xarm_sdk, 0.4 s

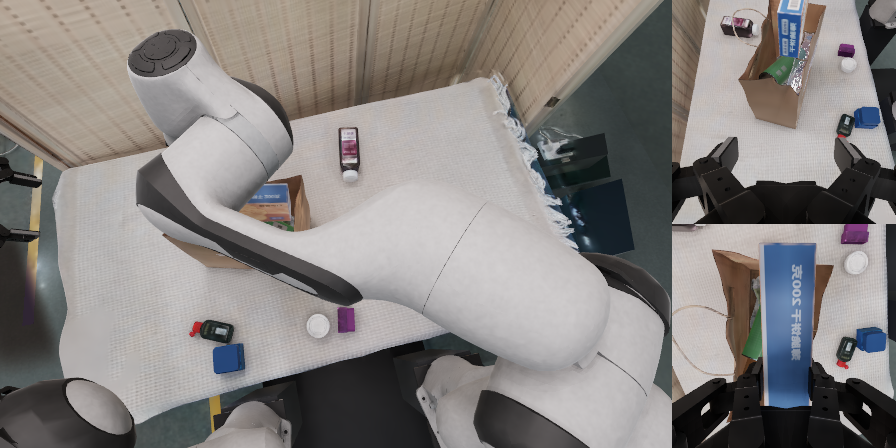R 444 140 387, -4 6 -100, -98 17 5, 34. L 462 444 441, 0 -57 -82, -100 0 0, 85. Camera 153 12 1008, 30 -7 -95, -21 -98 0
right.set_servo_cartesian([443.9, 139.9, 387.4, 177.3, 3.0, -99.7])
right.set_gripper_position(341)
left.set_servo_cartesian([462.5, 444.2, 441.4, 179.8, -34.9, -89.8])
left.set_gripper_position(850)

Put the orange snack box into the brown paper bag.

right.set_servo_cartesian([460.6, 143.6, 400.8, 180.0, 0.0, -104.0])
right.set_gripper_position(338)
left.set_servo_cartesian([462.4, 444.0, 441.5, 179.8, -35.0, -89.9])
